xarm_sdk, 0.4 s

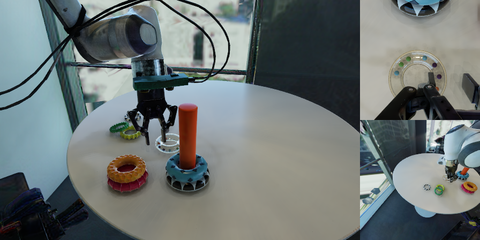R 520 69 31, -14 -30 -94, -94 34 3, 43. Camera 205 -433 414, 55 68 -48, 78 -63 0
arm.set_servo_cartesian([519.5, 68.9, 30.8, 178.4, -19.4, -109.2])
arm.set_gripper_position(416)

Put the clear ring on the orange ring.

arm.set_servo_cartesian([527.5, 64.6, 12.5, 180.0, -19.8, -109.8])
arm.set_gripper_position(418)
